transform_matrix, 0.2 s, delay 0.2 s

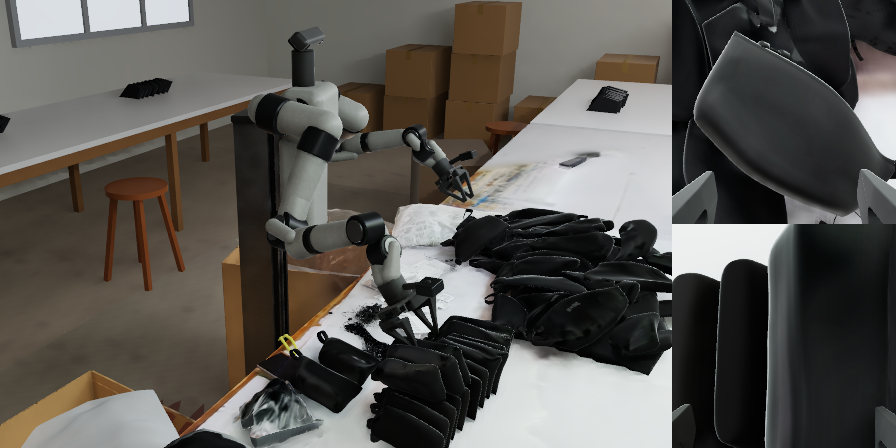R 437 -522 154, 57 -14 -81, -42 -90 -14, 71. L 448 297 197, 69 -24 -68, -26 -96 7, 58. Base. Camera 591 -1800 861, -24 91 -34, 97 25 0
right matrix: 0.703 -0.421 0.574 0.437 -0.419 -0.896 -0.144 -0.522 0.575 -0.140 -0.806 0.154; gripper: 0.071
left matrix: 0.671 -0.261 0.694 0.448 -0.130 -0.963 -0.236 0.297 0.730 0.068 -0.680 0.197; gripper: 0.058
base: 0.000 0.000 0.000

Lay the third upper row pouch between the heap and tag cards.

right matrix: 0.700 -0.422 0.576 0.444 -0.419 -0.896 -0.147 -0.524 0.578 -0.138 -0.804 0.146; gripper: 0.072
left matrix: 0.671 -0.261 0.694 0.448 -0.130 -0.963 -0.237 0.297 0.730 0.069 -0.680 0.197; gripper: 0.060
